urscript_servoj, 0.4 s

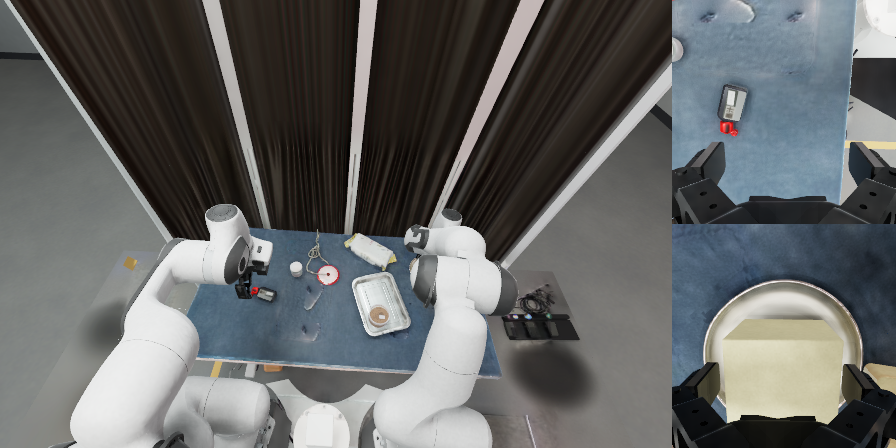R joints -9 34 -4 -109 4 143 -23, 616 -387 56, 1 0 -100, -60 -80 0, 85. L joints 1 -40 0 -153 -1 112 44, 330 250 321, -1 -1 -100, -100 -3 1, 85. Camera -94 -30 1161, 63 4 -78, 8 -100 1
servoj([-0.1510, 0.5946, -0.0723, -1.9047, 0.0722, 2.5029, -0.4072]) # right
rq_move(1) # right
servoj([0.0169, -0.7026, -0.0079, -2.6652, -0.0116, 1.9495, 0.7746]) # left
rq_move(0) # left

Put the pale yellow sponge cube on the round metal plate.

servoj([-0.1468, 0.4756, -0.0799, -1.9113, 0.0541, 2.3857, -0.3958]) # right
